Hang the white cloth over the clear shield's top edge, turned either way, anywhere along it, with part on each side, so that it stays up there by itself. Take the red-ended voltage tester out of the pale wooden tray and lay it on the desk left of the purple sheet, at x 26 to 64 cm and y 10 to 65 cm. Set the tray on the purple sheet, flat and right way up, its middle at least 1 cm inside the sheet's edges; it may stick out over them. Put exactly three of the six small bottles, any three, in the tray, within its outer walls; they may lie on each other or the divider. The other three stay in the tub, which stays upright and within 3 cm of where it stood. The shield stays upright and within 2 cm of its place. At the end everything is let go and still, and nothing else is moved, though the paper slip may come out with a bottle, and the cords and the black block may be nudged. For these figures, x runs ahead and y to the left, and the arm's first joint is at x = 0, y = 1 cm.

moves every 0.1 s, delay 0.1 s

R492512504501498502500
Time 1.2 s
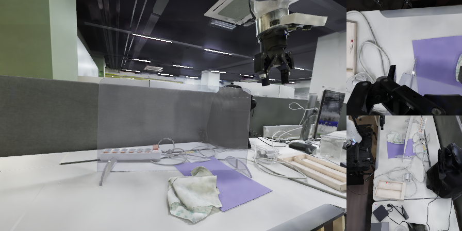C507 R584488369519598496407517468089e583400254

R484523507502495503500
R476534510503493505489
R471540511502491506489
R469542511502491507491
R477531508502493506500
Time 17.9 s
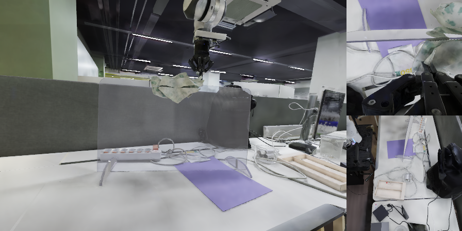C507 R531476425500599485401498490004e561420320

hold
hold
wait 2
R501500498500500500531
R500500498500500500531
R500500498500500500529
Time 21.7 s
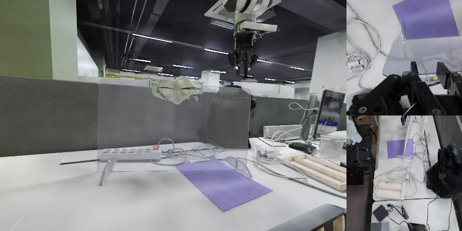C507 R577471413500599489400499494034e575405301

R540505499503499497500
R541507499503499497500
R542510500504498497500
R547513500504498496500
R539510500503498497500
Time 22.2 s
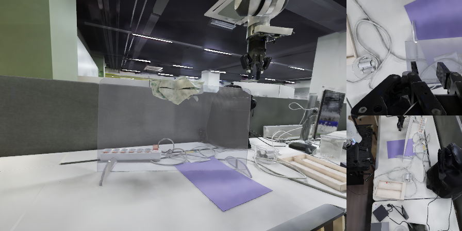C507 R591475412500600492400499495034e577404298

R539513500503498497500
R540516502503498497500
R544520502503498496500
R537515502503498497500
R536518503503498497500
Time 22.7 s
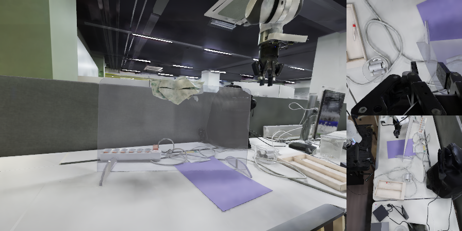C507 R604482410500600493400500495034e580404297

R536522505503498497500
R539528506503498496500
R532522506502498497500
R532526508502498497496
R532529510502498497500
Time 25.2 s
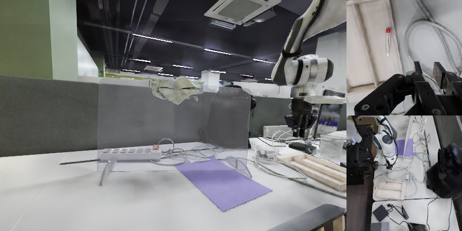C507 R648538408504600498400504497025e591417318

R534537519503498499500
R529530518502498498500
R529532518502498498495
R528530520502498499495
R527530520503498499500
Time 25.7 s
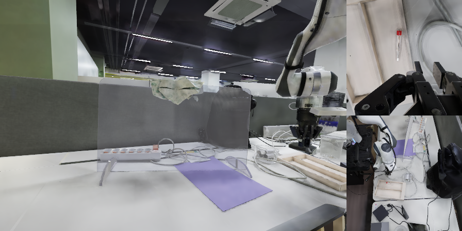C507 R656549408505600499400505498022e595423324

R527528519503498499500
R524524518503498499500
R521520517502498499500
R518516517502497499500
R516513517502497499500
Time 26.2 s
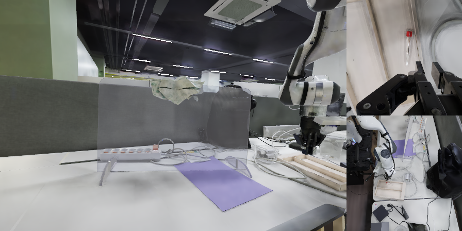C507 R662558409505600500400505498020e599429328

R515512517502497499500
R514512516502498499500
R514512516503498499500
R514512515503498499500
R513510515502498499500
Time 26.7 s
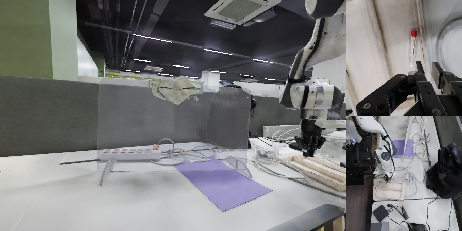C507 R664561410505600500400505498020e600432330

R511508514502497499500
R510505515502497499500
R509504514502497499500
R509504514502498499500
R508504513502498499500
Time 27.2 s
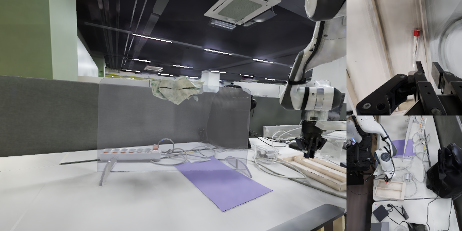C507 R665562410505600500400505498020e601433331

R507504512
R505504508
R503502505
R501500502
hold
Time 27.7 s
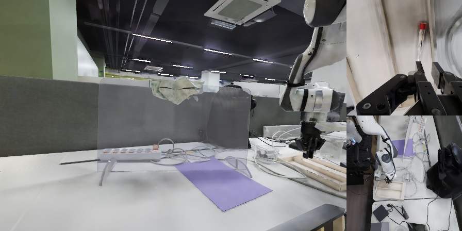C507 R667564413506600502400506496020e602436332

R499498499
R499498499
R499499498
R499499498
R499499498
R499499498
R499499498
R499499498
R501510496500503500500
R502522494501506500500
R503528494501506500500
R504532495500506500500
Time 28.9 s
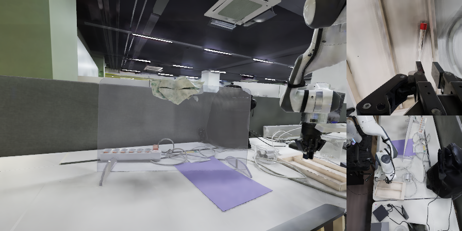C507 R667566413506600503400506498020e602437332

R503529498500505500500
R503525501500504499500
R503521504500503499500
R503520505500503499500
R504519506501503499500
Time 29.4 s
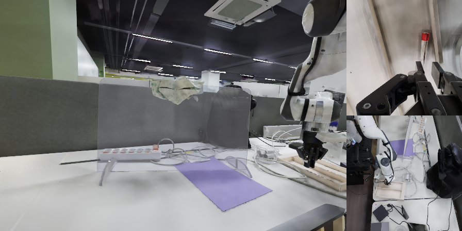C507 R668575410505600502400505501020e604441334

R505519506501503499500
R505518506
R504517506
R504513506
R503509506
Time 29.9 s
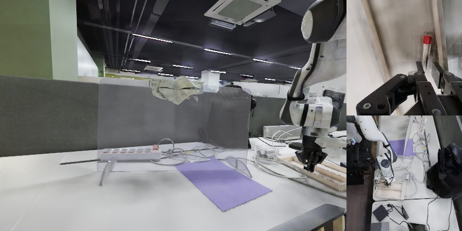C507 R668580410505600502400505502020e605444336

R503506506
R503504506
R503504505500502499480
R503504505500502499480
R502504504500502499483
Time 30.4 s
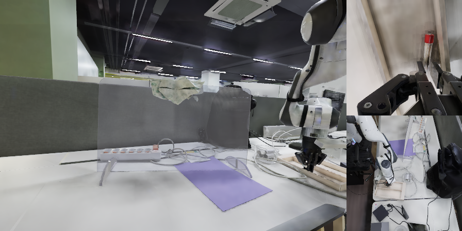C507 R668581411505600503400505502012e605445336

R502504502500501499493
R501503501499501500493
R501504500499500500493
R501504500
R500504499
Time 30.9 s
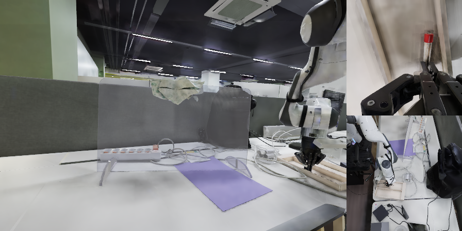C507 R669581412506600503400506504007e605446337

R500504498
R500504498
R499495497
R499486497
R498472497
R497458496
R496453493
R494452490
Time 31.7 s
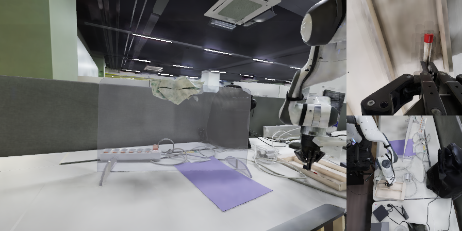C507 R670577415506600505400506504007e605445336

R493463486497499500493
R493474484496499500493
R492483482496499500493
R492487481496500500493
R493488482496500500493
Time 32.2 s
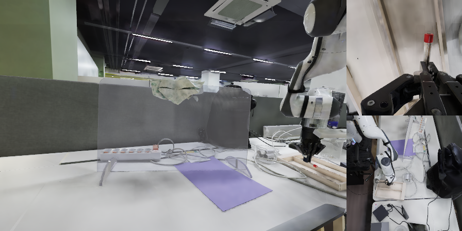C507 R670570416506600506400506504007e604440334

R493486483496499500493
R493486486497499500493
R494489490
R496493493
R499498496
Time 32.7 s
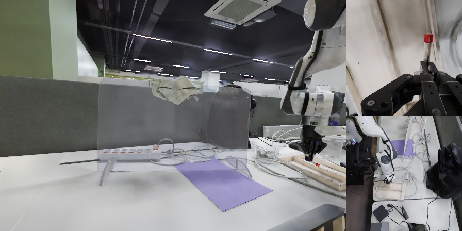C507 R668567412506600503400506503007e603437333

R501502499
R502503501
R502503503
R502502504
R502502504
R502502504
R502502504
R502502504
R502502504
R492496496
R481490488
R470485481
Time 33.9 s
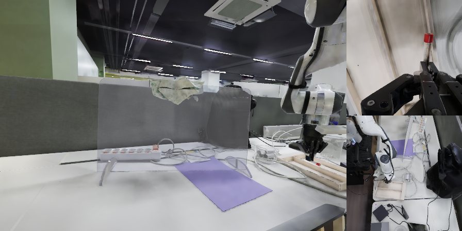C507 R667566411506600502400506503007e602435331

R461479474
R456474469
R465477472
R463480472501502500493
R460484472501503500493
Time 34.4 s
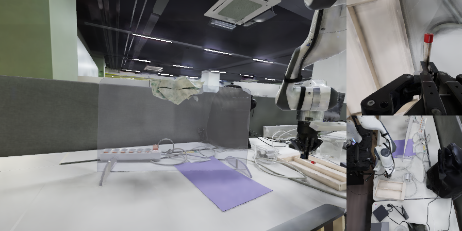C507 R655562406505600501400505502007e596428328

R456486471501504500493
R464489476501503500493
R462490477501503500493
R460490477502504500493
R456491476502504500493
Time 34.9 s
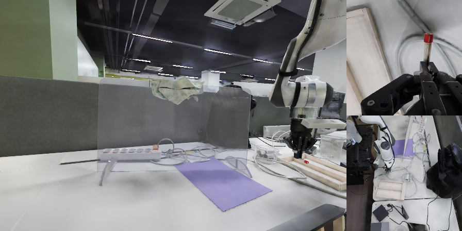C507 R641560400504600500400504506007e590421323

R464491480502503500493
R463491479502503500493
R461491479502504501493
R457491477502505501493
R465491481502504500493
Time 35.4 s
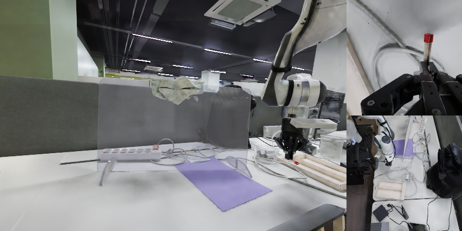C507 R627560396503600499401503510007e585416319

R463491481502503500493
R462491480502503500493
R457492478502504501493
R466492481502504501493
R464492481502504501493
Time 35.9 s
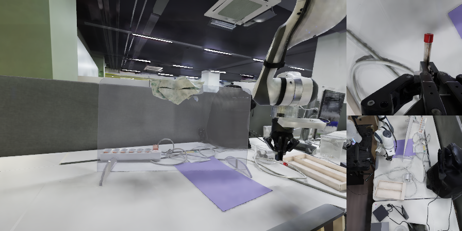C507 R612560391502600498401502514007e580413314

R462491481502504501493
R457492479502504501493
R465492482503503501493
R463493482503503501493
R461494481503503501493
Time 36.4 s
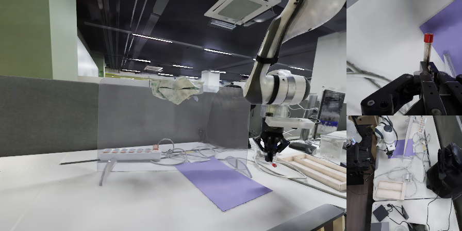C507 R599559387501600498402502518007e576410310

R456494479502503501493
R464494482502502501493
R463495481503502501493
R462496481503501501493
R457497478503501501493
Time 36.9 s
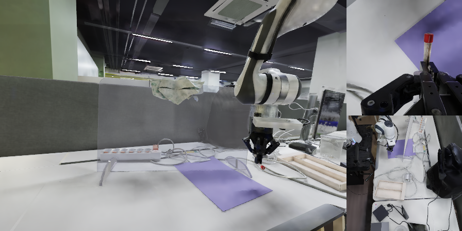C507 R585560382501600497402501520007e573409307

R465496482503501501493
R464497481503501501493
R463497480
R459498478
R467497482
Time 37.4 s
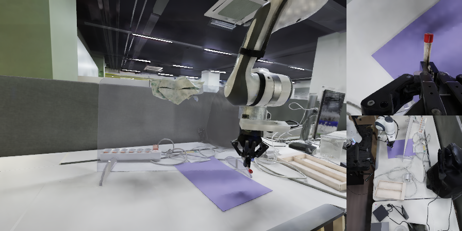C507 R571562377501600498402501521007e569408305

R466497481
R465498481
R460499479
R467498482
R466498481
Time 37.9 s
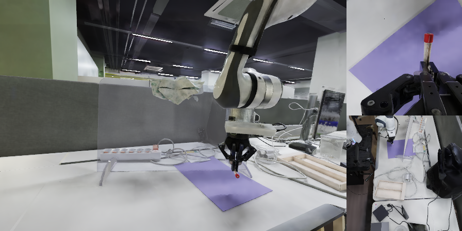C507 R556564372501600498402501521007e565408303

R465498481
R461500480
R469499483
R467500483
R466501482
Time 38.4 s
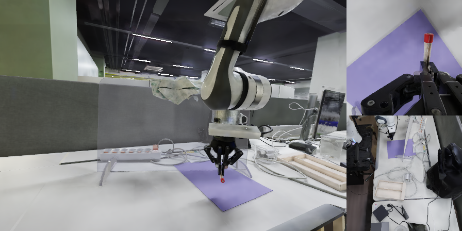C507 R542565366501600498402501521007e560408302

R461503481
R469503484
R468505484
R467506484
R462507483
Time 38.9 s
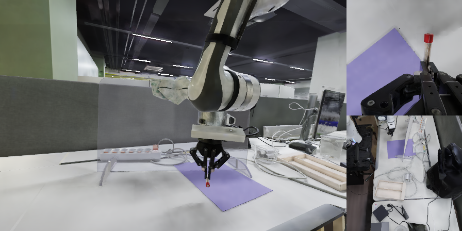C507 R529566361500600499402501521007e556408300

R469506488
R467509489
R466513490
R468513491
R473520492
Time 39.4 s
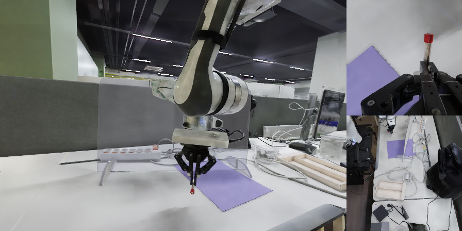C507 R516568355500600499402501521007e551410300

R480523495
R486524497
R491523499
R493521500
R494517501
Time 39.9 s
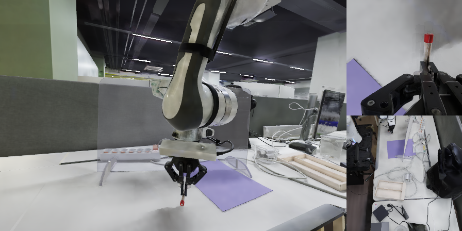C507 R510575353501600499402501520007e544414304

R494514501
R495512501
R495509500
R496508500
R497509500
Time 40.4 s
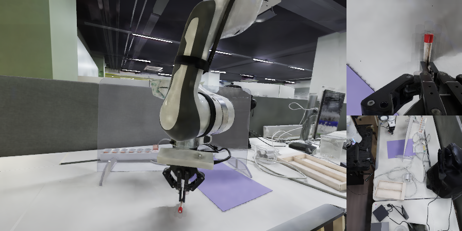C507 R509580353501600499402502520007e541418307

R498508500
R498506500501502502523
R498504500501502502523
R498502501500502502522
R498500501500502502512
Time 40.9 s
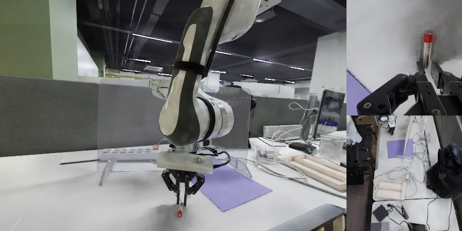C507 R509582353502600500402502519023e540420308

hold
hold
hold
hold
hold
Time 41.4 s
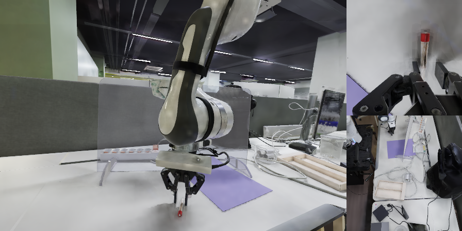C507 R508582353500600500402500522030e540420309

hold
hold
hold
hold
hold
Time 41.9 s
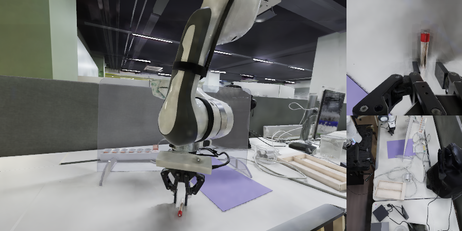C507 R508583353500600500402500521030e540420309

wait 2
R503486500
R505472501
R517456505500502500500
R530443508499504500500
R543447510498508500500
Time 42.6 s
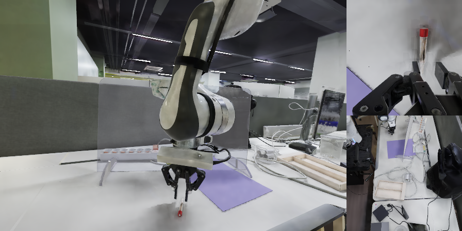C507 R510578355499600501402499522030e543417307

R549456510497512500500
R552468508497514500500
R538479502497511500500
R536484502496510500500
R536485503496511500500
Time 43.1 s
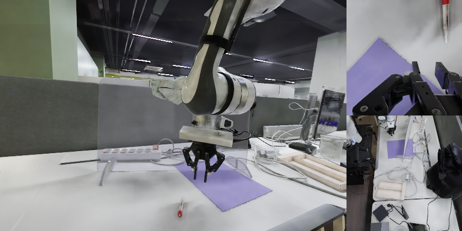C507 R525567361498600501407498536030e555409301

R542484507496512501500
R534485505497510501500
R536484506497510501500
R536483506496511501500
R540482508496513502500
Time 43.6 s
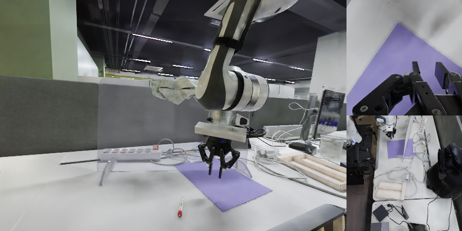C507 R539565365497600500413498548030e560407301

R532484505497510502500
R533484506497510502500
R534484507496511502500
R539483508496513502500
R531484507497510502500
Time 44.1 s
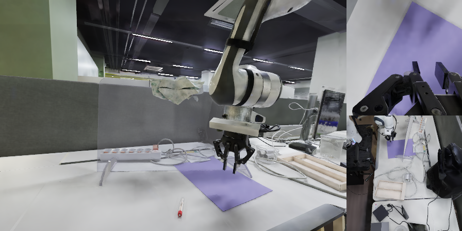C507 R553562369496600498421498561030e565406300

R532483510497510502500
R532483511496511503500
R537483514496513503500
R530485512497510502500
R531485512497510502500
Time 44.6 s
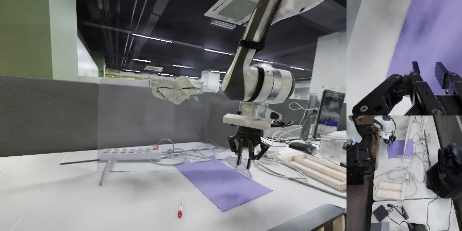C507 R568559373494600498430498572030e570405300

R532485512497511503500
R537484514496513503500
R530486511496511503500
R532486513496511502500
R534487515497512502500
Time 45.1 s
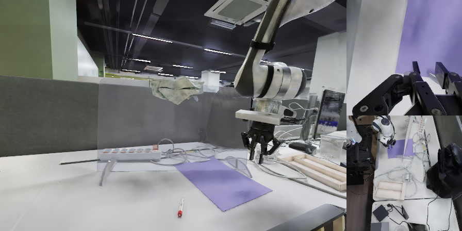C507 R581556377492600497441497581030e573405301

R538488517496513502500
R531491514496511502500
R532493517496512502505
R534494520496513502505
R538494524495514502500
